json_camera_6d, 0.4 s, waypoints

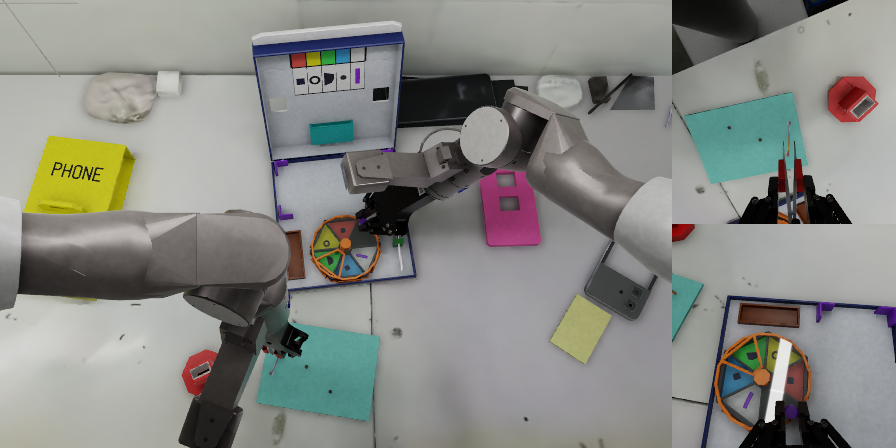R 41 -5 878, -58 37 72, -18 -93 33, 11. L -79 148 745, -2 42 91, -94 -31 12, 23. Camera 863, 1 -34 -94
{"right": {"position": [0.041, -0.005, 0.878], "rotation": [-0.792, -0.064, -0.607, -0.178, -0.927, 0.330], "gripper": 0.011}, "left": {"position": [-0.079, 0.148, 0.745], "rotation": [-0.334, 0.852, -0.403, -0.942, -0.312, 0.121], "gripper": 0.023}}

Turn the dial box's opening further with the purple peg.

{"right": {"position": [0.024, -0.012, 0.883], "rotation": [-0.794, -0.065, -0.605, -0.177, -0.927, 0.332], "gripper": 0.007}, "left": {"position": [-0.079, 0.150, 0.752], "rotation": [-0.333, 0.853, -0.402, -0.943, -0.311, 0.120], "gripper": 0.020}}
